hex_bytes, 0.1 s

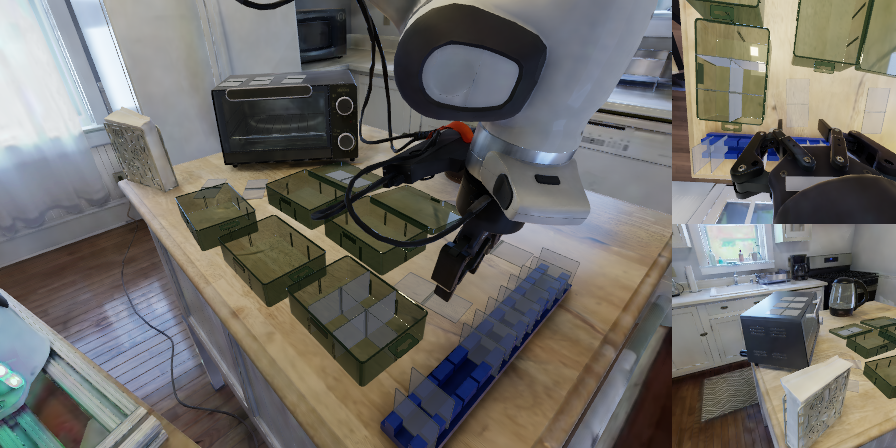R 151 325 356, -12 98 14, 70 -1 71, 66. Camera 384, -2 54 84, 100 4 0

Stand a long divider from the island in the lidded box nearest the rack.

7FE808804800800800405
